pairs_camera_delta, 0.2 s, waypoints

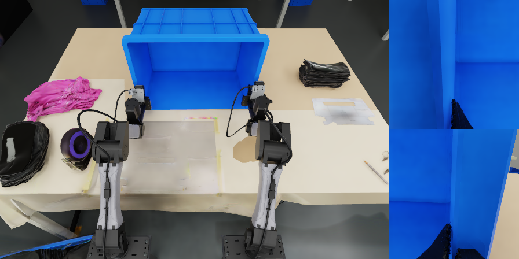R 264 -202 1019, -4 -84 55, 100 -3 3, 5. L -257 -184 1049, 0 -80 61, 100 1 2, 6. Camera 849, 1 -57 -82

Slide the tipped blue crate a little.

R: position x=+4 y=-11 z=+7 rotation rx=-0.4 ry=+0.5 rz=+1.5 grip=-5 | L: position x=+0 y=-13 z=+6 rotation rx=+0.5 ry=+0.9 rz=-1.3 grip=-6
